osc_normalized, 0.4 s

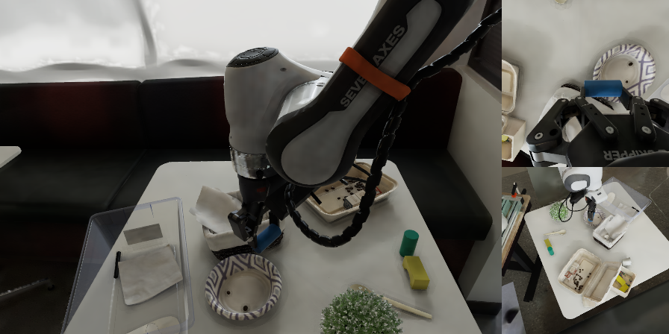R 570 127 123, 4 -4 -100, 9 100 -3, 60. Camera 275 467 581, 56 -61 -56, -77 -64 -8

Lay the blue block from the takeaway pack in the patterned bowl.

[0.030, 0.221, -0.264, 0.012, 0.006, 0.018, 0.55]
